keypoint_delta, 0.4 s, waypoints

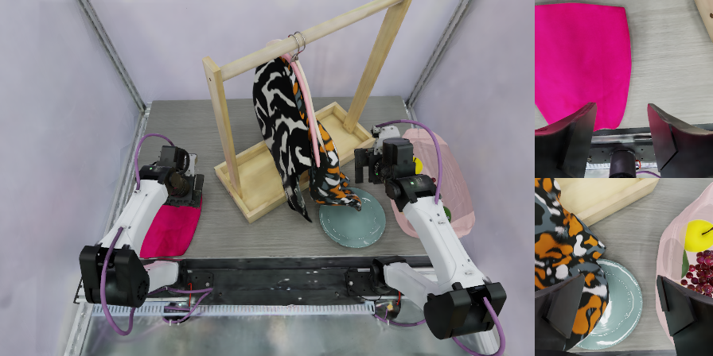R 304 748 463, 4 62 78, 99 -12 5, 86. L -267 839 397, 3 94 33, 100 0 -8, 59. Camera 947, -2 87 50, 100 2 0

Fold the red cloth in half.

R500500500 L513568548468513417517513412
